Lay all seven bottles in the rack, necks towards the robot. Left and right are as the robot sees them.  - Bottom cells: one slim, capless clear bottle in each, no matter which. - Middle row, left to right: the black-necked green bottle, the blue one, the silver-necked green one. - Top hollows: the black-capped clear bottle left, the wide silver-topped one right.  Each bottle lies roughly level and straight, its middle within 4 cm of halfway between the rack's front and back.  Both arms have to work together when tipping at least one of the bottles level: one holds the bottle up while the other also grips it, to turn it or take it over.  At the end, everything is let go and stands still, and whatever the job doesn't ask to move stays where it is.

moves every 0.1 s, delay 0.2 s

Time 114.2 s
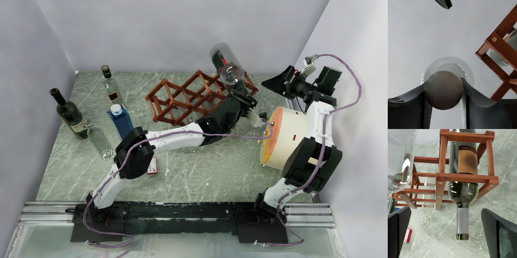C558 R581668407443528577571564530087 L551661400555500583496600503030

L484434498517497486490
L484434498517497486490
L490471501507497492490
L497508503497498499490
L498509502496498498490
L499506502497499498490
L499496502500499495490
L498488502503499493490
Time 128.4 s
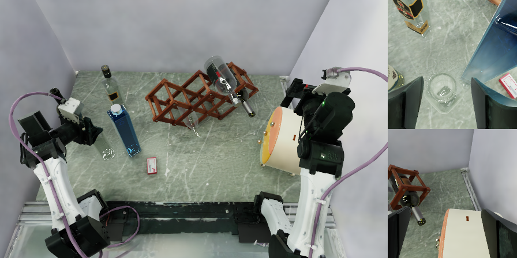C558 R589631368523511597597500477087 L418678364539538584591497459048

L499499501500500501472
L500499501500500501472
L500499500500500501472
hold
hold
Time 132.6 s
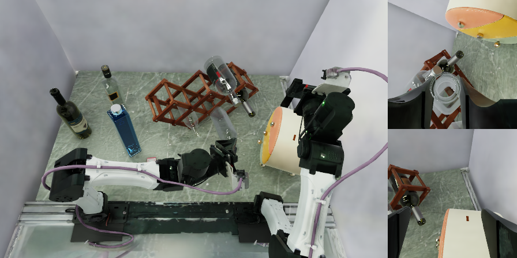C558 R589631368522511597597500477087 L544669340587509548515589457029

L519506518532498495490
L518509515527499496490
L516511515524499497490
L509498513517499496490
L504483510512500494490
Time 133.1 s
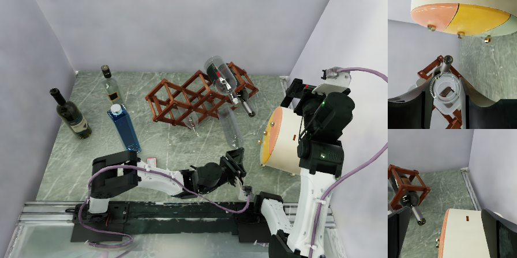C558 R589631368522511597597500477087 L554694343587509549502598479029

L500463508510500490490
L499452507510500488490
L499452507510500488490
L499453507510500488490
L499453507510500488490
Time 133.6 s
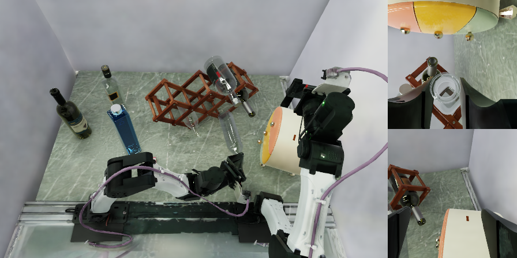C558 R589631368522511597597500477087 L555702344586513549497598481029

L499453508510499488490
L498470506505500492490
L498489504500500497490
L499493500
L500493498
L500492497498501498490
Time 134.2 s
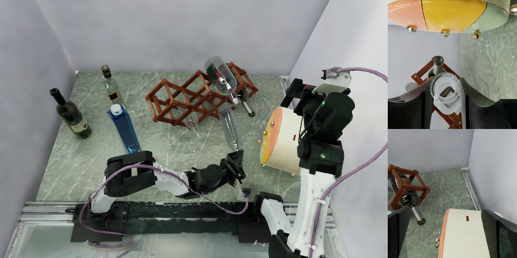C558 R589631368522511597597500477087 L555700346586510549498599484029

L500491497498501497490
L500490498498501497490
L500489498499500496490
L500489498499500496490
L499489498499500496490
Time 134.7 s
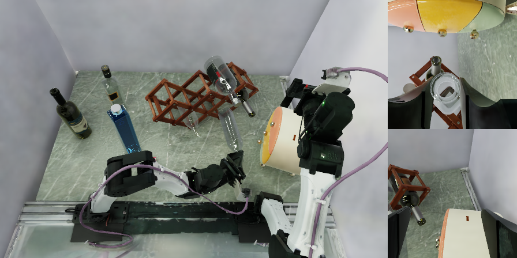C558 R589631368522511597597500477087 L555700346587511549497599483029

L499490499500500497490
L500493499
L500498499
hold
L500502499
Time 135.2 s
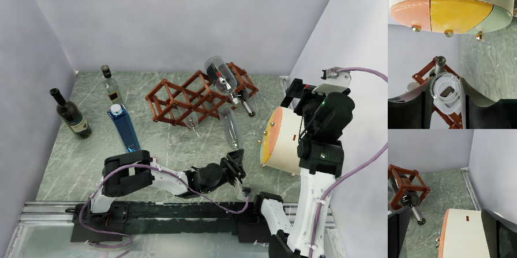C558 R589631368522511597597500477087 L554697346587509549500598482029

L500503499
L498510501500499500490
L494518503499498499490
L494525504499499500490
L496532503498501502490
L501524509499500501490
L503516514500500500490
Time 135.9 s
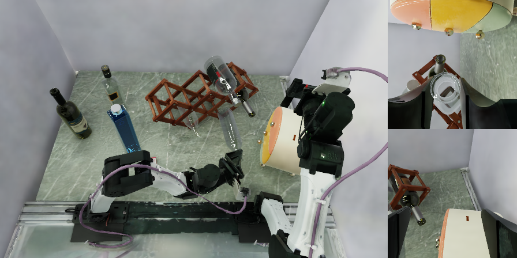C558 R589631368522511597597500477087 L553699345587507549502598482029

L503511518
L502508518500499500490
L503508514
L505509508
L507509505
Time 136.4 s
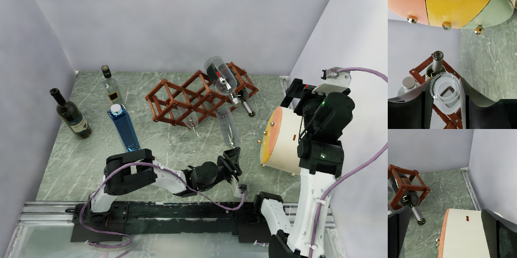C558 R589631368522511597597500477087 L552700350586507550503598482029

L507509504
L507509505
L506508505
L504505505
L502500505
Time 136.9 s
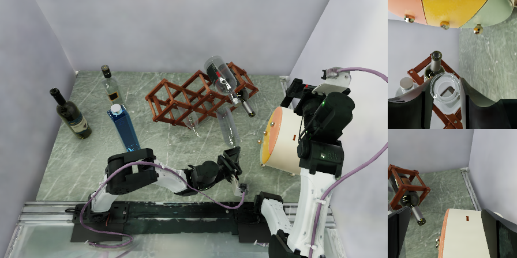C558 R589631368522511597597500477087 L553702350587508549502598482029

L502499505
L502499505
L501501504
L500502502
L500502502
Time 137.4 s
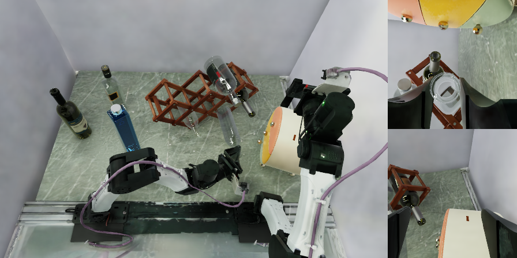C558 R589631368522511597597500477087 L553702351586507550502598482029

L500502502
L500502502
L500501502
L500501502
L500500502
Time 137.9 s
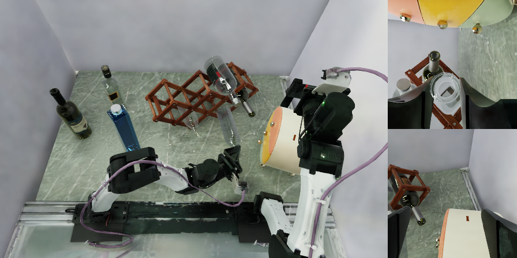C558 R589631368522511597597500477087 L553702352587507550502598482029

L500501502
L500500502
L500500502
hold
L501499502
L501499502
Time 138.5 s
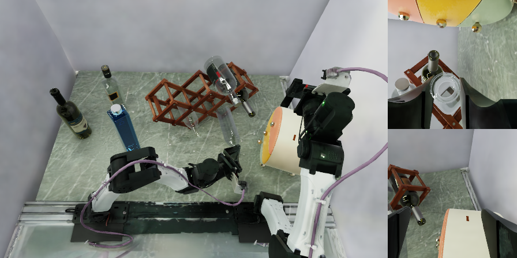C558 R589631368522511597597500477087 L553702353586507550502598482029

hold
L500500502
hold
L500501501501499500490
L500501501
L500500501
L500499502
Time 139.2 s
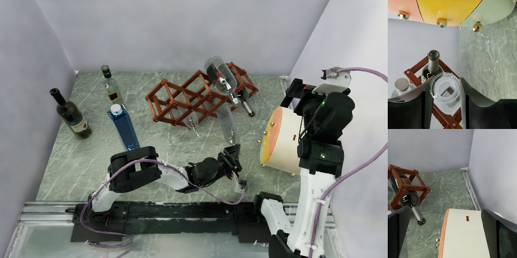C558 R589631368522511597597500477087 L553703353586507550502598482029

L500498502
L500499504
L500500505
L499502506
L499502506502499501490
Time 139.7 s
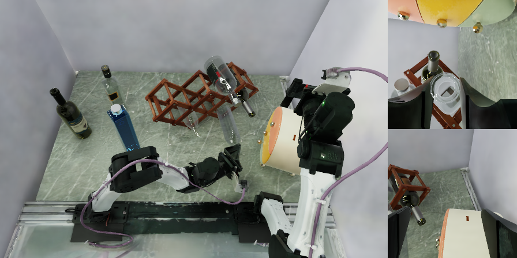C558 R589631368522511597597500477087 L554703354586507550503598482029

L500502505
L501501504502499501490
L502501504
L502501504
L501501503
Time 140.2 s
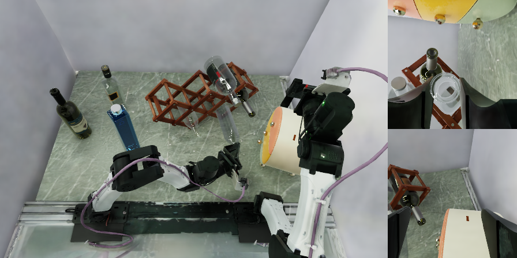C558 R589631368522511597597500477087 L554704356586507551503598482029

L500501503
hold
hold
hold
hold
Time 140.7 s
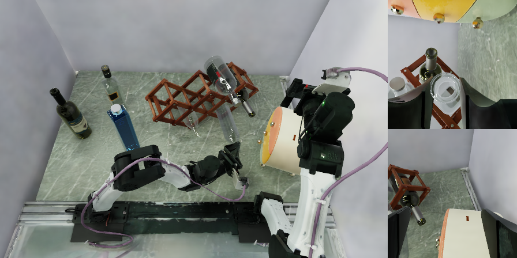C558 R589631368522511597597500477087 L554704357585507552503598482029

hold
hold
hold
hold
hold
hold
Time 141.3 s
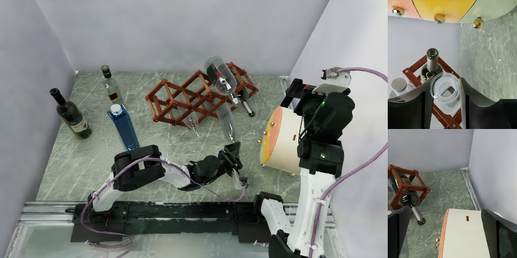C558 R589631368522511597597500477087 L554704357585507552502599484029

L500500506503497500490
L501499511505494500490
L502503517507492501490
L501506521507491502490
L501510526507489503490
L502513529508488503490
L503514531508487503490
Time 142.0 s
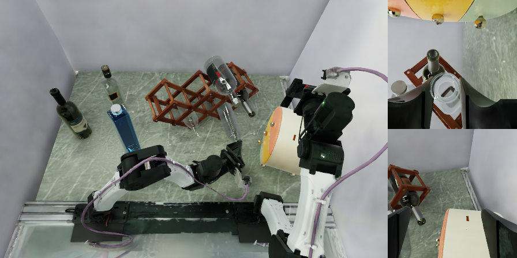C558 R589631368522511597597500477087 L557707363582504557501600491029

L504516530508487504490
L502514529507489504490
L501512529506490504490
L499507528505493503490
L498505526504495502490
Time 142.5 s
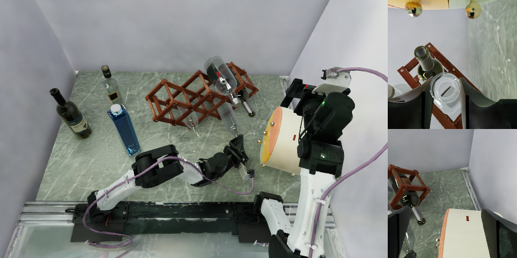C558 R589631368522511597597500477087 L560713372576501565499600500029

L494502525502497502490
L492500524
L491499522
L492499520500500501490
L495499514
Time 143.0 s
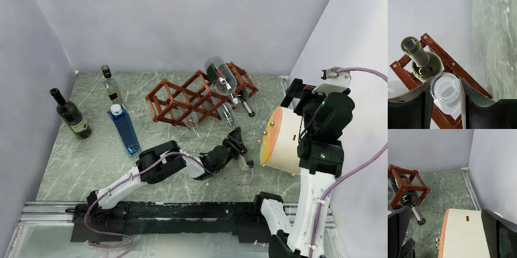C558 R589631368522511597597500477087 L557714383572499569498600503029

L497500510500501500490
L499500503
L501501499499501500490
L501501497
L500502496499500500490
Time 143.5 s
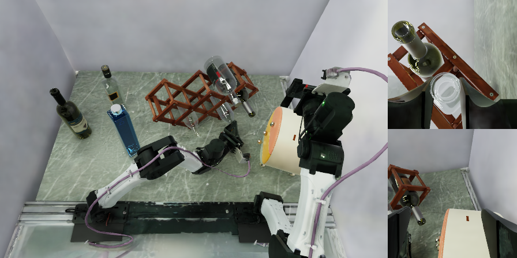C558 R589631368522511597597500477087 L555713389571499570499600503029

L500502496
L500502496
L500502496
L500503496
L500503496
L500503497
L499503498
L499503499
L498502502500501499490
L497502506501502498490
L496501512501502497490
L495503515501502497490
L492506522
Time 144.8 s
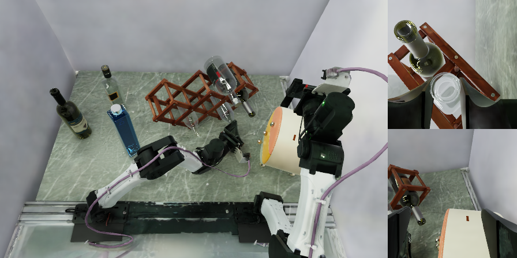C558 R589631368522511597597500477087 L555712389571497570501600504029

L490507526
L491504524500500498490
L494500520
L499498512501501498490
L503498505500502498490
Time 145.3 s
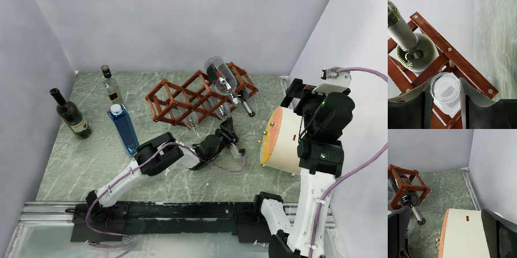C558 R589631368522511597597500477087 L550716396570498571499600503029

L505498502500502499490
L504500501499502500490
L502525501492501504490
L499551500485501508490
L499550500486501508490
L499545500487500508490
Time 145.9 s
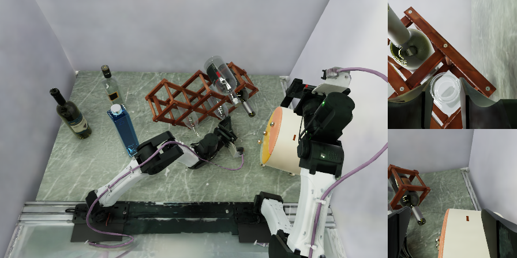C558 R589631368522511597597500477087 L550718397570500571498600502029

L497540501489499507490
L496540502489498507490
L496539502489498507490
L496539502489498507490
L499516502496499503490
L501493502503500499490
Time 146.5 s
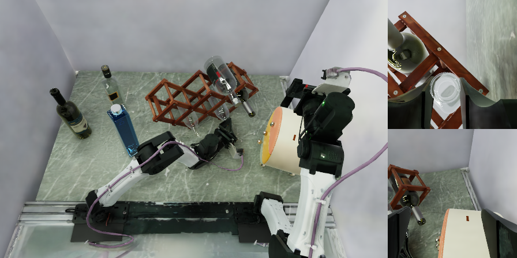C558 R589631368522511597597500477087 L551720397572501570498600500029

L500493502503500499530
L500493502503500500530
L500493502503500500528
L500496502
L500499502
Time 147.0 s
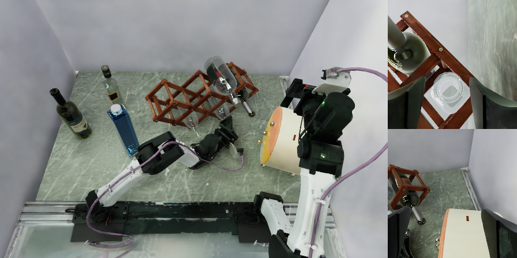C558 R589631368522511597597500477087 L551718397572498570500600502058

hold
hold
L499502501
L499502501
L499502501
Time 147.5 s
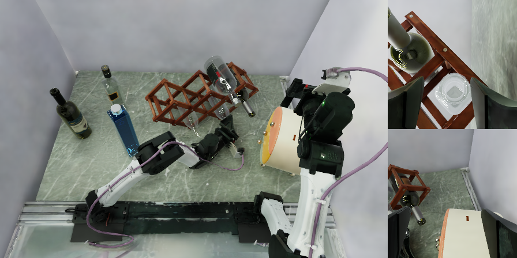C558 R589631368522511597597500477087 L551717397572498570500600504058

L500503501
L500503500
L500503499
L501503499
L500503499
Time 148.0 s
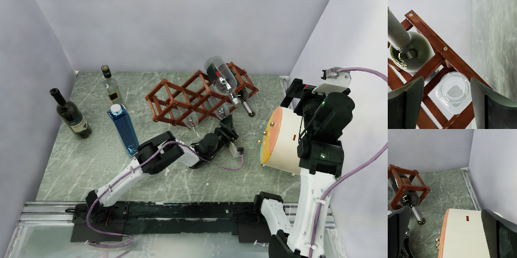C558 R589631368522511597597500477087 L551717398571498570500600504058

L500502499
hold
hold
hold
hold
hold
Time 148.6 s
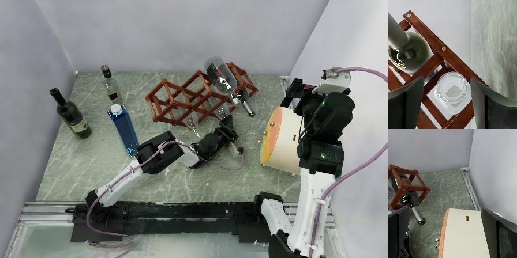C558 R589631368522511597597500477087 L551718398571499570499600503059

L494498493500499499508
L488497487500499498508
L484497482499499498506
L482489480499499497500
L481488480495497500500
L481488477491495501500
L474483467485493502500
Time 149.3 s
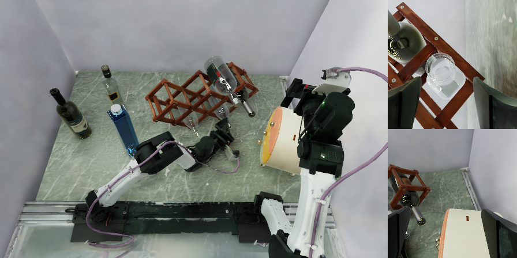C558 R589631368522511597597500477087 L543722394569503572495600500065

L467476459480491501500
L457463453479490500500
L452453453479489498500
L445453456480489497493
L441462459480490499493
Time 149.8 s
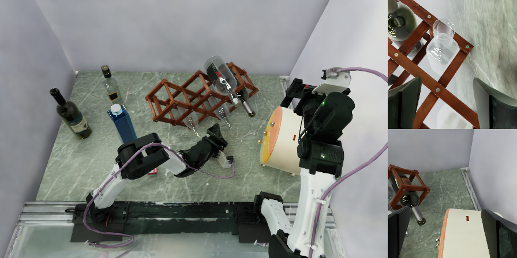C558 R589631368522511597597500477087 L531713380563520575491598481065

L438470465479492500494
L437475469478494500500
L440467473479497498500
L443459476480499495500
L441462479479500494500
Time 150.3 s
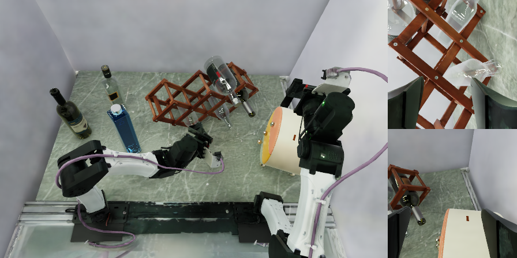C558 R589631368522511597597500477087 L509689368559531574499592461058

L440467479478501495500
L442470477477504494528
L443471475476506493528
L444473473475507491521
L446475471474509490500
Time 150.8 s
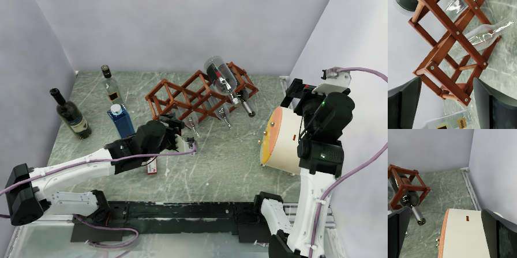C558 R589631368522511597597500477087 L484670364562538569510583445085

L449476470473510488500
L450477469473511487500
L451479472473509484500
L453481474474507481500
L459489475477505479500
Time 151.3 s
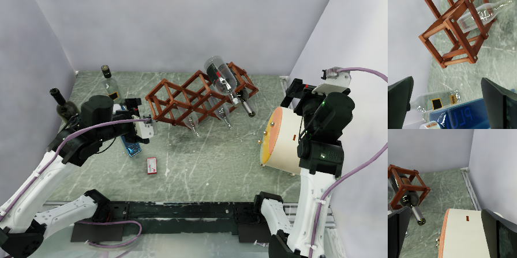C558 R589631368522511597597500477087 L460657363565543563523567430086

L466495476479505477500
L475511476480506475500
L479521479480506473500
L484529485482505471500
L487530489485504470500
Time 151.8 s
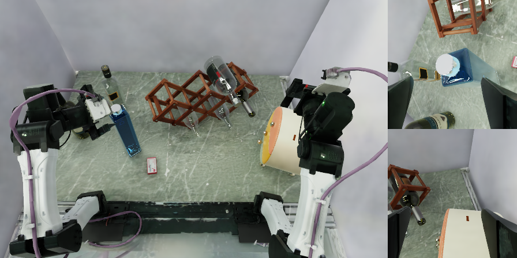C558 R589631368522511597597500477087 L434656360567541561547540421086

L487533498488501470500
L485535506491498472500
L499533503491499475500
L513532498491502478500
L518517496495503484500
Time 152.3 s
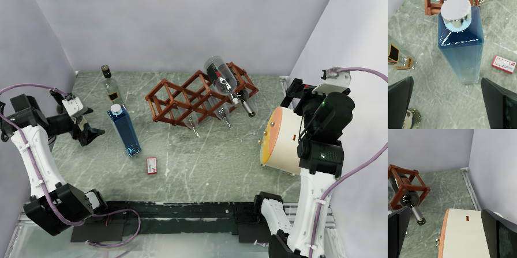C558 R589631368522511597597500477087 L425673362574534558559509420086

L515503497499503488500
L512494499501502491500
L512492498501502491500
L511493498501502491500
L512493497500502491500
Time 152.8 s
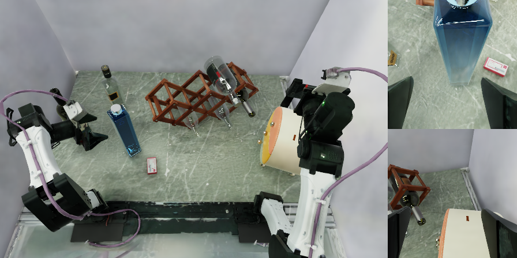C558 R589631368522511597597500477087 L426677362576532557559504419086

L511494496500502492500
L508496496499501494500
L505497497499501496500
L503498498
L502500498
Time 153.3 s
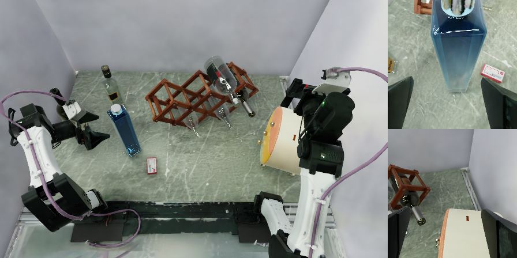C558 R589631368522511597597500477087 L428676362578526556558502418086

hold
hold
hold
hold
L496503505499494501500
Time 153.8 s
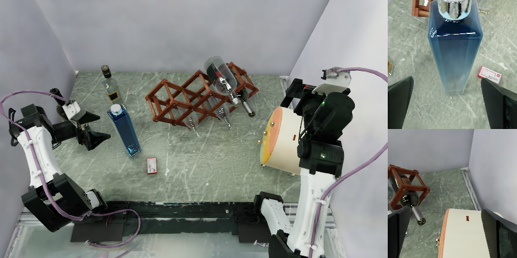C558 R589631368522511597597500477087 L429675361579525556558500418086

L493504510498489501500
L504505513499490502500
L514504518501493503500
L519506522501495504500
L516507526501495503500
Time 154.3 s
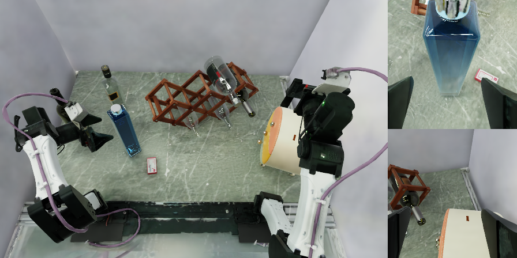C558 R589631368522511597597500477087 L435677360578525557560497420086

L509505530502493503500
L508505529502493502500
L507505526501494502500
L506503524502494502500
L504501521502495502500
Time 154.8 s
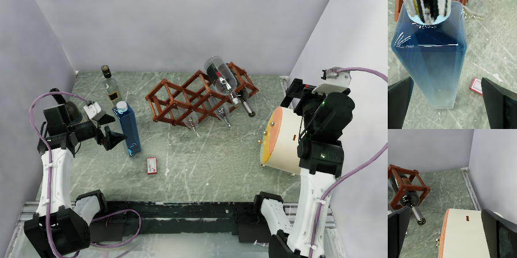C558 R589631368522511597597500477087 L443681364579526555558496419086

L504503518502496502500
L500502515502496502500
L497502514502496502500
L494501513502495502500
L494501512502495502500
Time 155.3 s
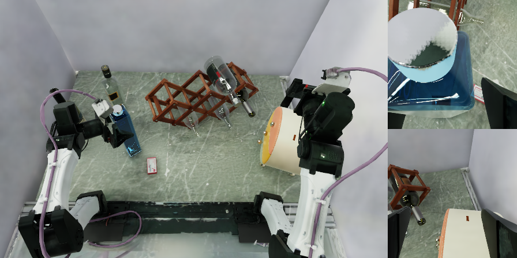C558 R589631368522511597597500477087 L447682366580526554557495418086

L494501511502495502500
L494501511502496502500
L495501510502496502460
L495500508502497502460
L496499505502498502460
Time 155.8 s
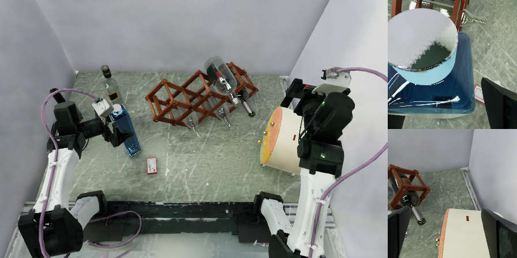C558 R589631368522511597597500477087 L446682368578526556559496420076

L498500502501499501460
L499500501501500501460
L499500501501500501460
hold
hold
